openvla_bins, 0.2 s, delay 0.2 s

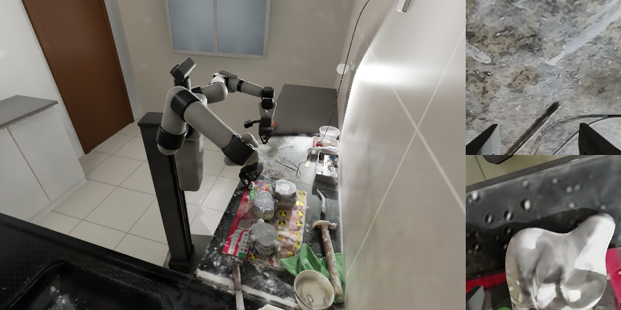R 85 134 1188, -3 85 52, 56 -41 71, 72. L 165 -78 1279, 0 83 56, 10 -56 82, 42. Base. Camera 803, 0 -83 -56

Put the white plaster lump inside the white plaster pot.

128 129 130 129 128 129 187 128 128 128 128 128 128 120 128 128 128
